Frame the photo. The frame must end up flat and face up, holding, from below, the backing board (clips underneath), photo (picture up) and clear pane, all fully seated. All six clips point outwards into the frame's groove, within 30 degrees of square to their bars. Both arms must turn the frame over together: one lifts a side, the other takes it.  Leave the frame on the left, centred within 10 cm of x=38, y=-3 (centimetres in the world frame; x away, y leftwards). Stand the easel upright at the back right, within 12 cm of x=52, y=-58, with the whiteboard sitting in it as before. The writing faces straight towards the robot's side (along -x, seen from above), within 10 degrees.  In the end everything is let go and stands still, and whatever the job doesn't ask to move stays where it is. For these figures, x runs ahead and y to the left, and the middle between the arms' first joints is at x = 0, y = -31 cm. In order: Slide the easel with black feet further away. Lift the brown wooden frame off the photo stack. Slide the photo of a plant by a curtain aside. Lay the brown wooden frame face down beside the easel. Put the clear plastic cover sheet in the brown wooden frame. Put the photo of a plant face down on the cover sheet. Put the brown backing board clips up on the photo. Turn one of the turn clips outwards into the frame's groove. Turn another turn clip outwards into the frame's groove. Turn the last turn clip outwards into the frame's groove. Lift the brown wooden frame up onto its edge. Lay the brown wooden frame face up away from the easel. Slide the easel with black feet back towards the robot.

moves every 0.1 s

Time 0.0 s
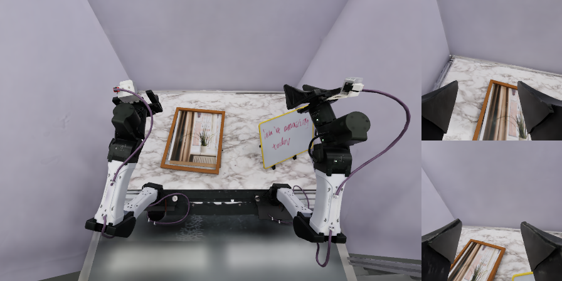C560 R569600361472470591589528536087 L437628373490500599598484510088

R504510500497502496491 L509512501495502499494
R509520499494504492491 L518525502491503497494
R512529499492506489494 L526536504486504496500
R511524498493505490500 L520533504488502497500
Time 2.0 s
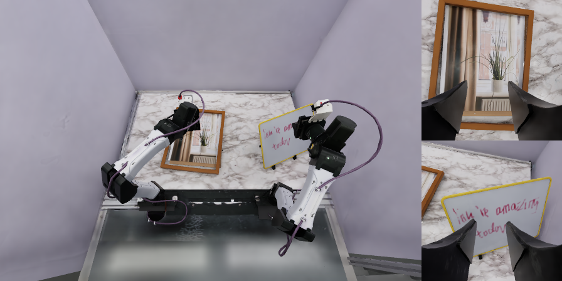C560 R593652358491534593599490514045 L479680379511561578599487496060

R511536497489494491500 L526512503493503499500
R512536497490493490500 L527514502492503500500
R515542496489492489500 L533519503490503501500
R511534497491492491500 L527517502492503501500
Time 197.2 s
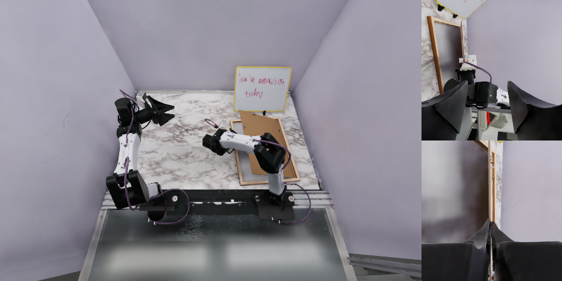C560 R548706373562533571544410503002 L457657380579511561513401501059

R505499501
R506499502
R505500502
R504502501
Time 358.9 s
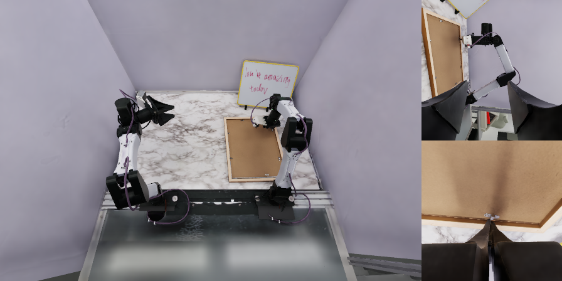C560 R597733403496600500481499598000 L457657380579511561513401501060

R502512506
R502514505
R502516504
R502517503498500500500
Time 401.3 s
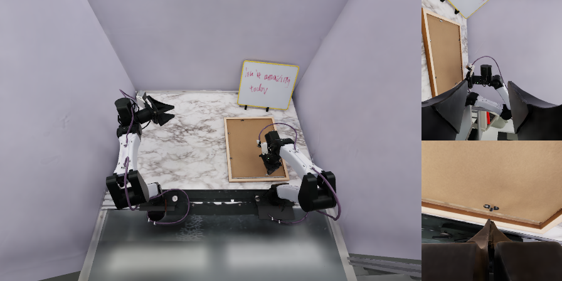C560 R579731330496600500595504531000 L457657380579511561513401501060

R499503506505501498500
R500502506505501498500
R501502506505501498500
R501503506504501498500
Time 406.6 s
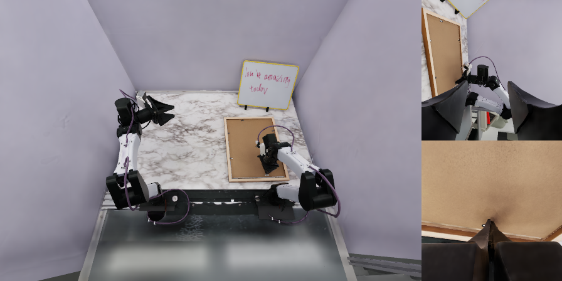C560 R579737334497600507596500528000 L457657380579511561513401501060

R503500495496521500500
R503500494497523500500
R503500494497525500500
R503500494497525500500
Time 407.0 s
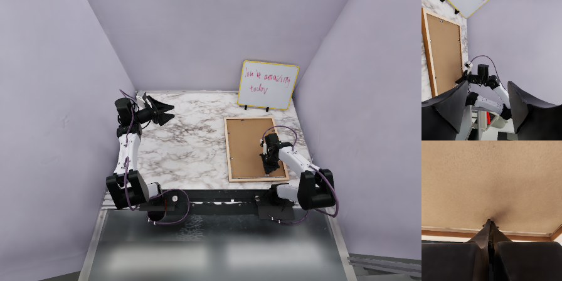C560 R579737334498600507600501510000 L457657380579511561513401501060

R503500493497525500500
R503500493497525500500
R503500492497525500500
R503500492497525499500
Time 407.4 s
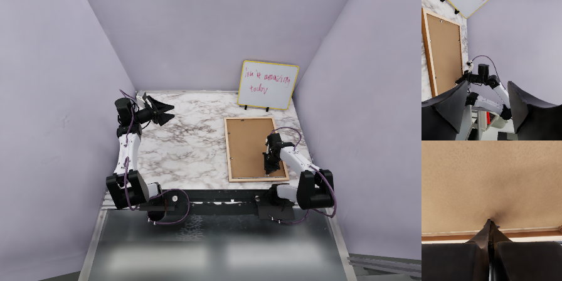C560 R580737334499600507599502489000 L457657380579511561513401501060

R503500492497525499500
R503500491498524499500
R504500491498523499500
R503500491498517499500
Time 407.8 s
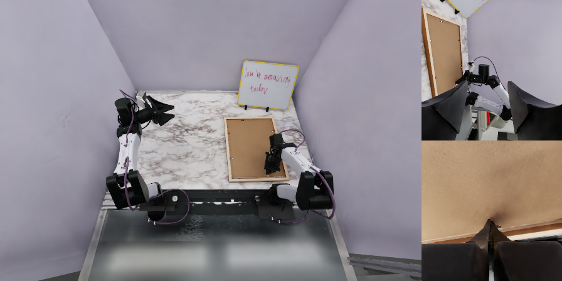C560 R580737333500600507595503470000 L457657380579511561513401501060

R503500492497511499500
R502500492497507499500
R502500492497505499500
R502500492497504499500
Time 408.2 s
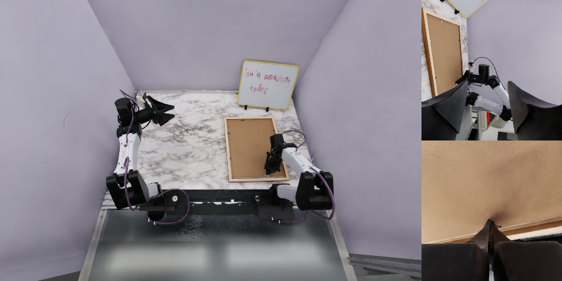C560 R580737333500600507594502466000 L457657380579511561513401501060

R502500492497504499500
R502500492497504499500
R502500492497503499500
R502500493497503499500
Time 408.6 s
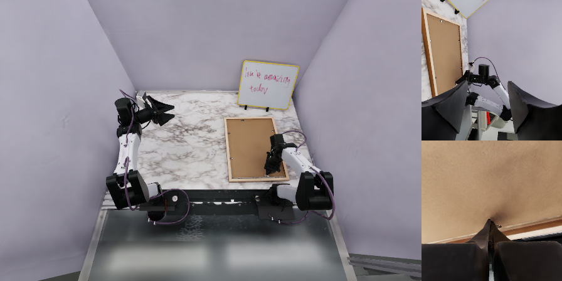C560 R580737333500600507593502464000 L457657380579511561513401501060

R502500493497502499500
R502500493498502499500
R502500493498502499500
R502500493498502499500
R502500493
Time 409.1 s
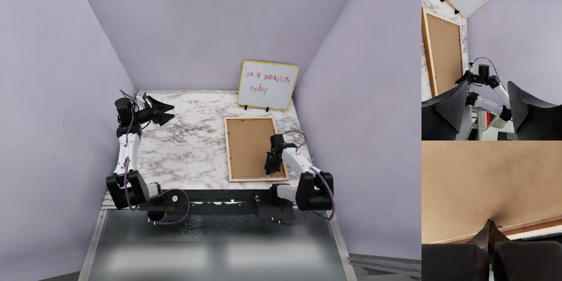C560 R580737333500600507593502463000 L457657380579511561513401501060

R502500493
R502500493
R502500493
R502500493
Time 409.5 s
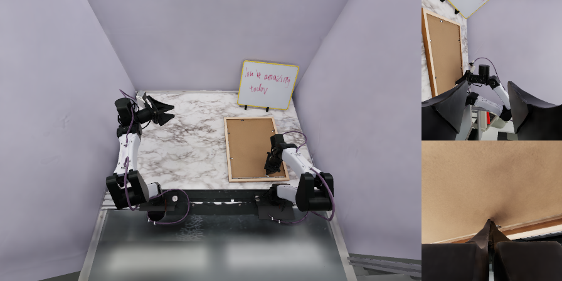C560 R580737333500600507593502462000 L457657380579511561513401501060

R502500493497500500500
R501500494497500500500
R501500494497499500500
R501500495
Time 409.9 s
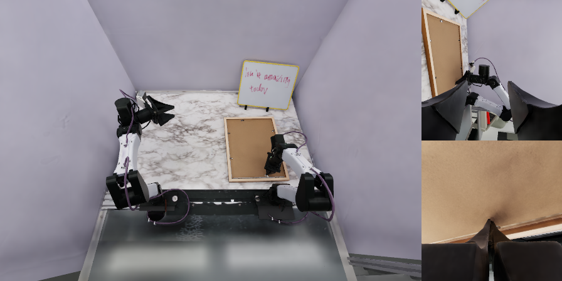C560 R580737333500600507592502462000 L457657380579511561513401501060

R501500495
R501500495
R501500496
R501500496
R501500497
R500500498
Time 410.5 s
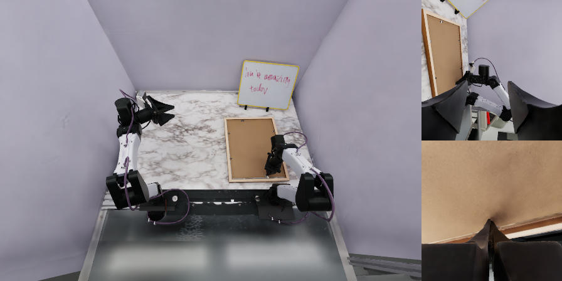C560 R581737332500600505592502461000 L457657380579511561513401501060

hold
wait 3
R501500498500507499500
R502499497500515499500
R503499496500520499500
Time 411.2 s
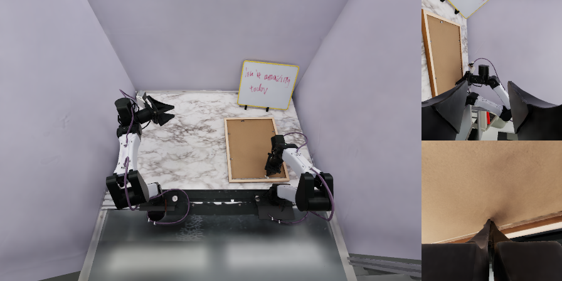C560 R581737331501600504590501457000 L457657380579511561513401501060

R503499495500523500500
R503499496500524500500
R502499497501524500500
R501500497501524499500
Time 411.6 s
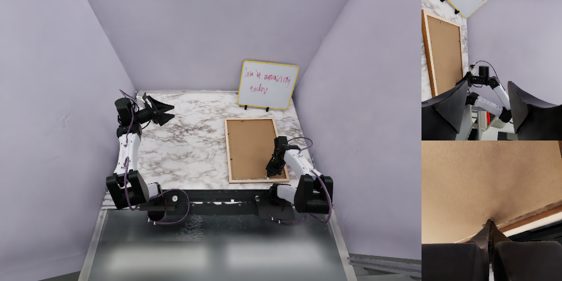C560 R582737329501600503580501440000 L457657380579511561513401501060

R501500497501524499500
R500500497501525499500
R500500497501526500500
R500500497501525499500
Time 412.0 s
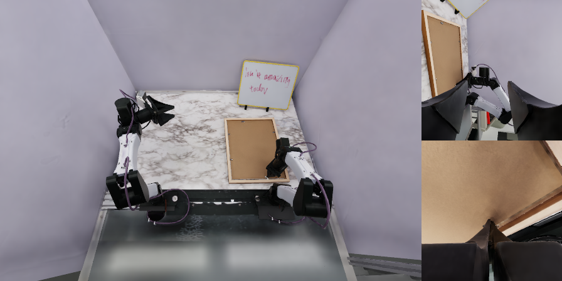C560 R582737328502600503566501425000 L457657380579511561513401501060

R499500497500525500500
R499500497500523500500
R500500497501522500500
R499500498502516500500
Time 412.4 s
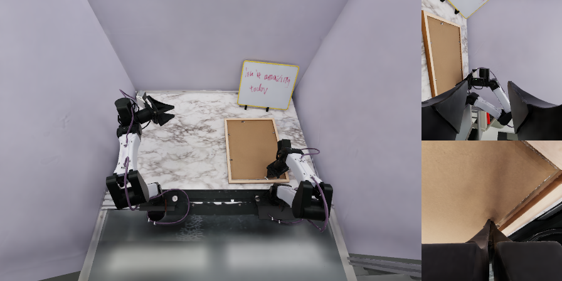C560 R582737327503600502551500414000 L457657380579511561513401501060

R499500499501511500500
R499500500501507500500
R500500501501505500500
R500500502501504500500
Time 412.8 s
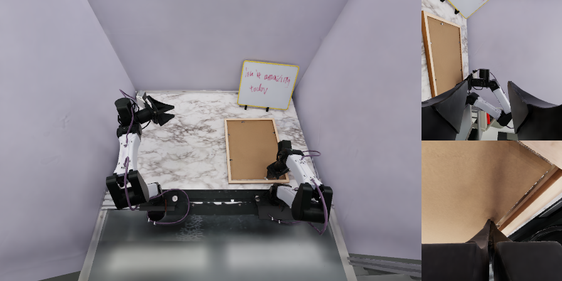C560 R582737327503600502546500411000 L457657380579511561513401501060

R500500502501504500500
R500499502
R500499502
R500499502
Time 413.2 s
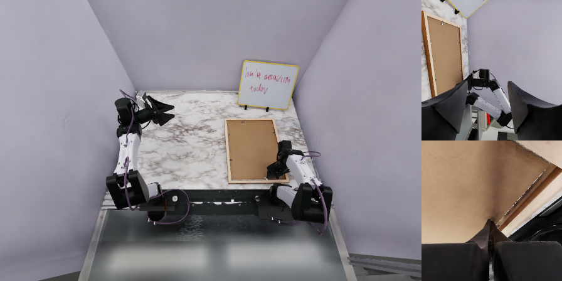C560 R582737327503600502544500410000 L457657380579511561513401501060

R500499502
R500499502
R500499502
R500499502
R500500502
R500500502
R500495500500499500500
R500489498498499500500
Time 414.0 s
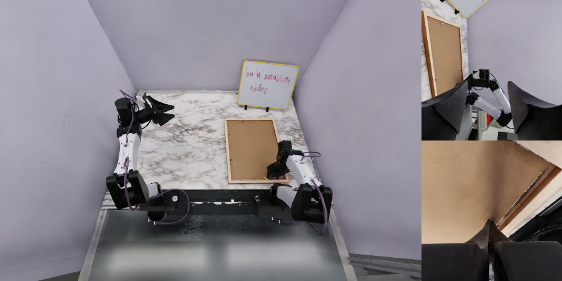C560 R582737327503600502543500410000 L457657380579511561513401501060

R501483500499502500500
R502476504500505499500
R501477507501511498516
R500481507501517497516
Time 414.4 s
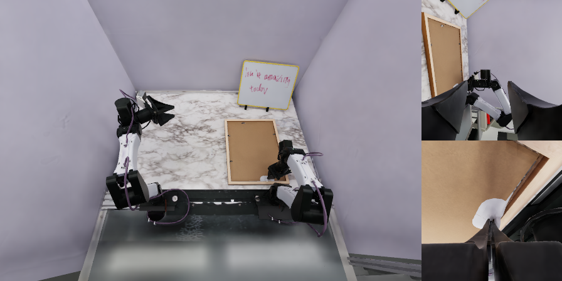C560 R582734323503600495538495408008 L457657380579511561513401501060

R500487504501521496531
R500489505501523495518
R501489509503523495528
R500490511504522495517
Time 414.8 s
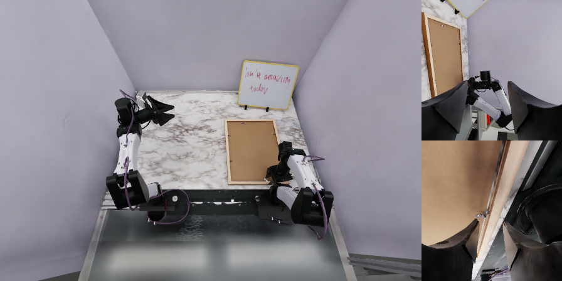C560 R581732320503599489517489402042 L457657380579511561513401501060

R501493511505517495527
R500496507503512496517
R501496505502507497513
R500496498499503499500
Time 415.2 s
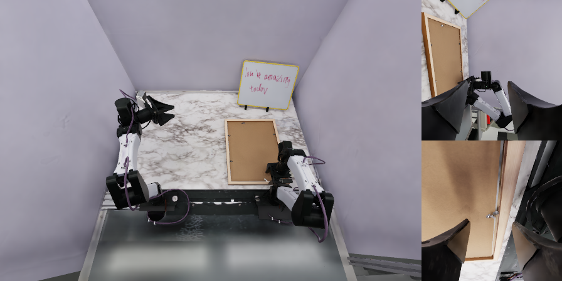C560 R581732323505600493503493400063 L457657380579511561513401501060

R500496498
R500496497
R500496498
R500496498
R500497497
R500497498
R500497498
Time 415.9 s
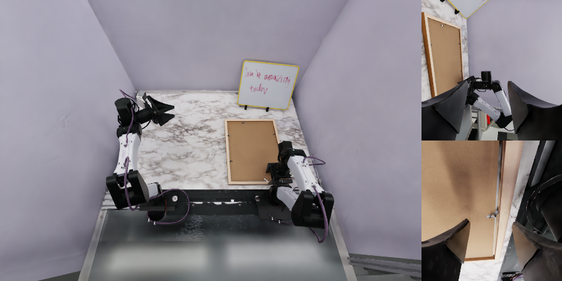C560 R581732323505600493502493400063 L457657380579511561513401501060

R500497498
R500497498
R500497498
R500499498
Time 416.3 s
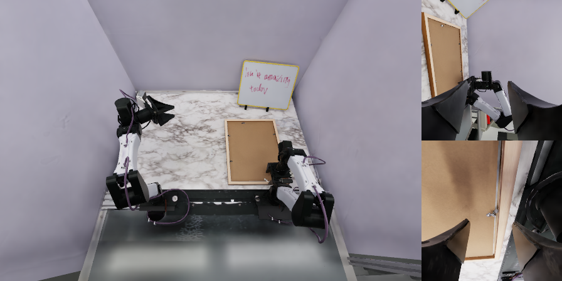C560 R581731323506600493502493400063 L457657380579511561513401501060

R500500498
R500500498
R500500498
hold
R500500498
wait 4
R500499501500491500488
R499498503501483501488
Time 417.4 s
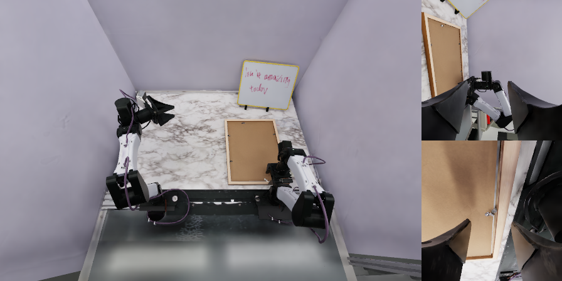C560 R581731322506599492506491401056 L457657380579511561513401501060

R499497508503477501478
R499497515506474502487
R499498520508473502478
R499497528512473503487
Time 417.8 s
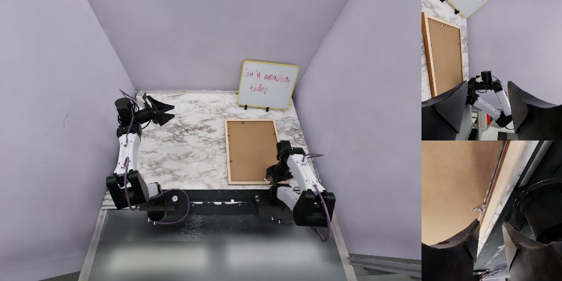C560 R580730319506599488531487406031 L457657380579511561513401501060

R498498531513474503478
R498498536515474504486
R496500537515474504477
R495501536515474505486
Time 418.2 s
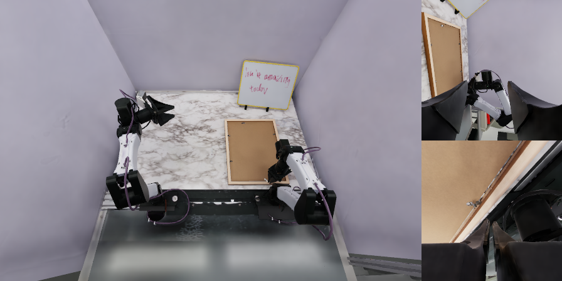C560 R581729317506599488557487419003 L457657380579511561513401501060

R493502537515475505494
R492503538516475505500
R491503539516475506500
R491504539516475506500
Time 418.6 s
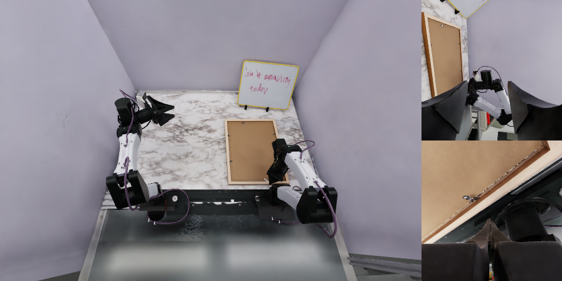C560 R580729316506599487577487438000 L457657380579511561513401501060

R490504539516476507500
R489505539516476507500
R488505539516475508500
R487505539516475508500
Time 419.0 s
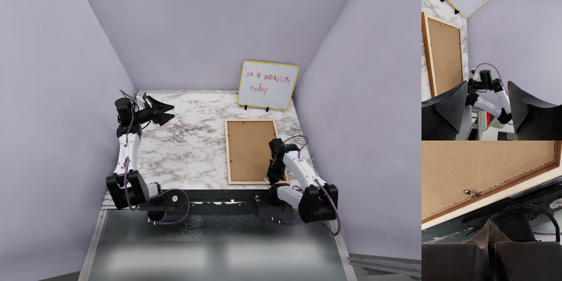C560 R580729315506599487592489461000 L457657380579511561513401501060

R486505538515475508500
R486505538515476509500
R485505538515476509500
R484506538515476510500
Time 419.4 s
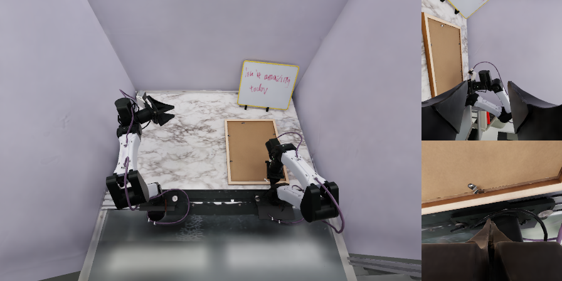C560 R580729315507599487599492488000 L457657380579511561513401501060

R483506539516475510500
R482506540516475510500
R482511540516481510500
R482514538516488510500
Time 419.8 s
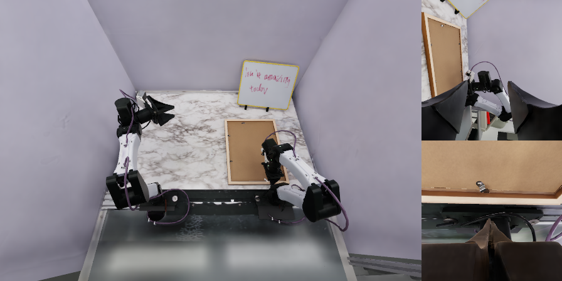C560 R580729315506599488599495514000 L457657380579511561513401501060

R483516537516495509500
R483518534515498509500
R484518531514500508500
R485519528512501508500
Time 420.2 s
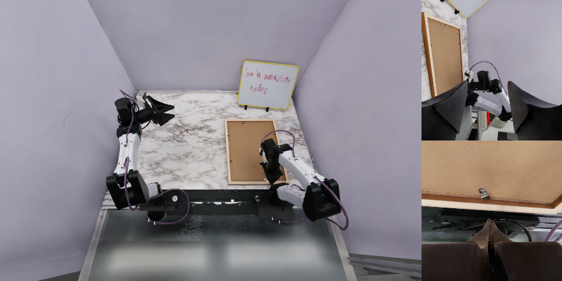C560 R580731317506599490598496519000 L457657380579511561513401501060

R485519527512502508500
R485518527512503508500
R485516527512503508500
R485513529513504508500
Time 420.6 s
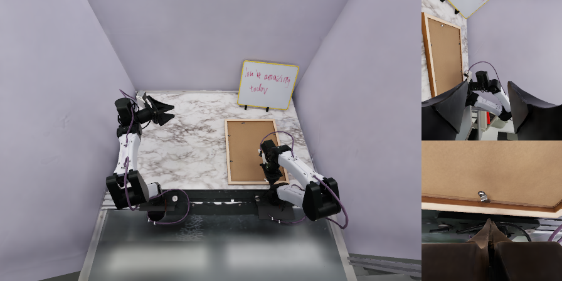C560 R580732316506599489598496521000 L457657380579511561513401501060

R484512529513504507500
R485512529513504507500
R485512528513504507500
R485511528512504507500
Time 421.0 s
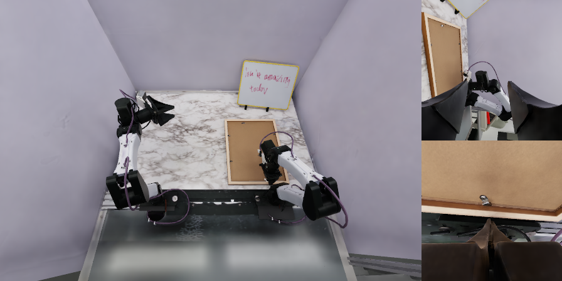C560 R579734317505599490598498521000 L457657380579511561513401501060

R487508527512504506500
R489506526511504505500
R492505523511503504500
R494503519509501503500
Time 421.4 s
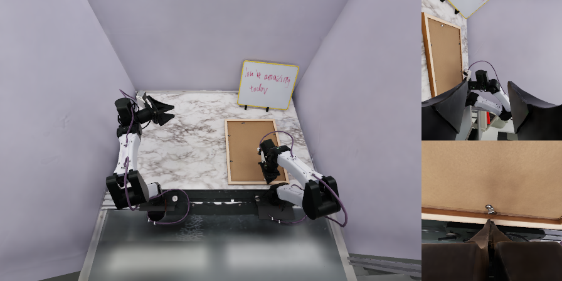C560 R577735319501600494598500518000 L457657380579511561513401501060

R497502514507501502500
R497502514506500502500
R497502513506500502500
R497502513506500501500
R497502513506500501500
R497502513506500501500
R497502513506500501500
R497502513506500501500
R497502513506500501500
R497502513506500501500
R497502513506500501500
R498500512506500501500
R498498511505500501500
R497496512506500501500
R497494512506500501500
R497494512506500501500
R498494511505500501500
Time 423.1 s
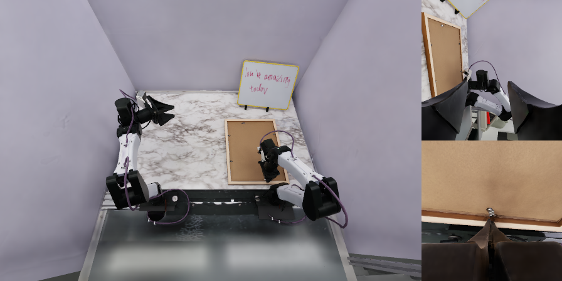C560 R577735321500600497599500517000 L457657380579511561513401501060

R499495508503500501500
R499495506
R499495506
R499495506
R499495506
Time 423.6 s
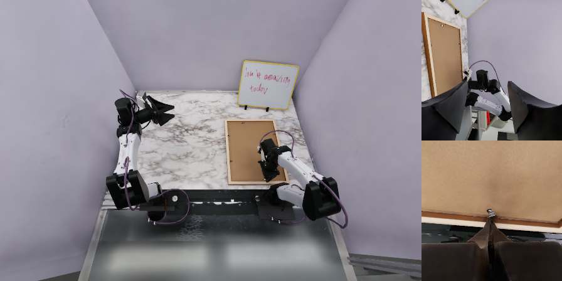C560 R576735322500600499599501517000 L457657380579511561513401501060

R499495505
R501495501
R502497497
R502498495
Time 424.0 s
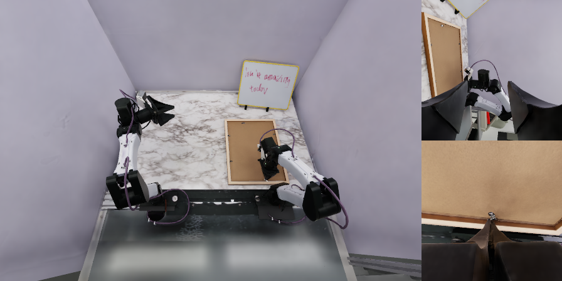C560 R576734324499600502599501517000 L457657380579511561513401501060

R502499494497499499500
R502499495
R502500496
R502500497
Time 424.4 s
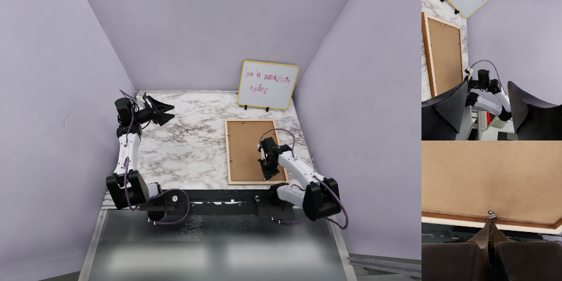C560 R576733324499600501598501518000 L457657380579511561513401501060

R501500498
hold
hold
hold
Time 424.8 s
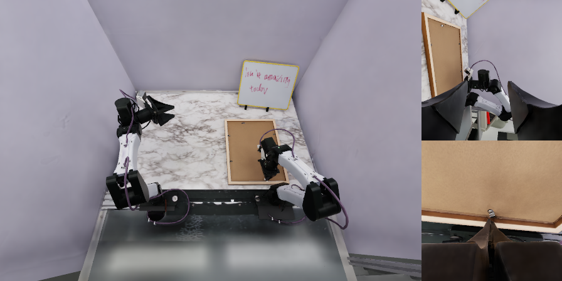C560 R576733323499600500598501518000 L457657380579511561513401501060

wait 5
R500501500
R500503499
R501504499
R501505499
R501506498
R502507496
R502508495
R502509495
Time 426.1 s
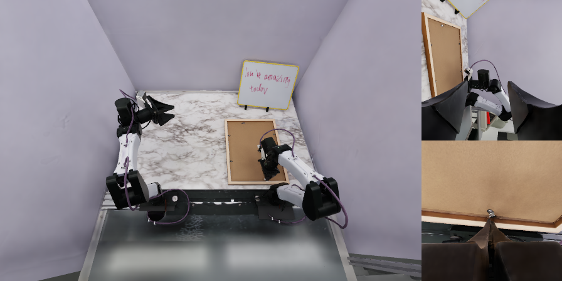C560 R576733323499600500598501518000 L457657380579511561513401501060

R502509495
R502508495
R502507496
R502507496
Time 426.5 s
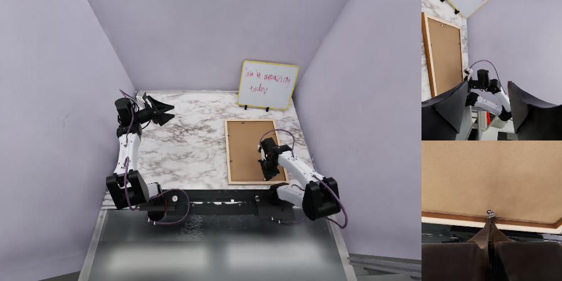C560 R577734323499600499598501518000 L457657380579511561513401501060

R501506496
R500504499
R500503499
R500503499
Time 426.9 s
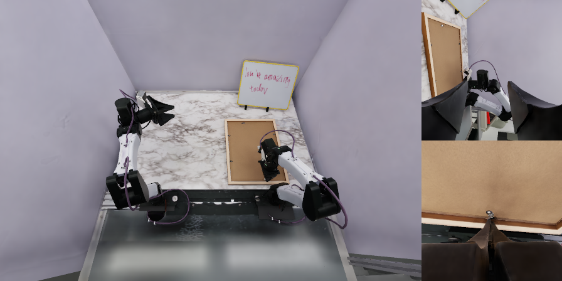C560 R577735322499600499598501518000 L457657380579511561513401501060

R500503499
R500503499
R500503499
R500503499
R500503499
R500503499
R500503499
R500501500
R500500501
R500498502
R500497502
R500497502
R499497502
R499497502
R499497502
R499499502
R499500502
R499502502
R499504502
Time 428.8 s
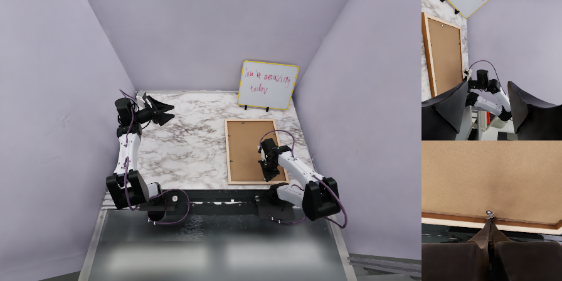C560 R577735322499600499598501518000 L457657380579511561513401501060

R499505502
R499507502
R499509502
R499510502
R499510502
R499510502
R499510502
R499510502
R499510502
R500510502
R500510502
R499510502
R499510502
R499510502
R499510502
R499510502
R499510502
R500506502
R500501502
R500498504
R500494506
R500494506
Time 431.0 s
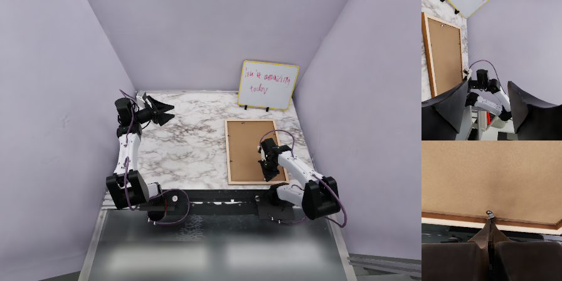C560 R577735322499600498598501518000 L457657380579511561513401501060

R499494506
R499495505
R499495505
R499495505
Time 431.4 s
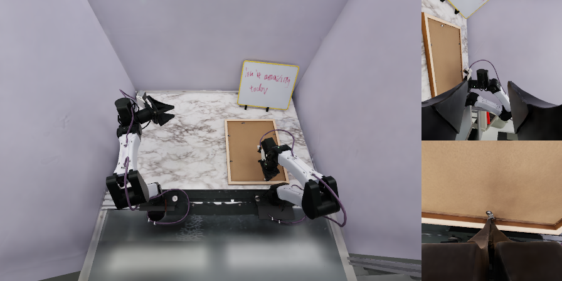C560 R577735323499600498598501518000 L457657380579511561513401501060

R499495505
R499496504
R500498502
hold
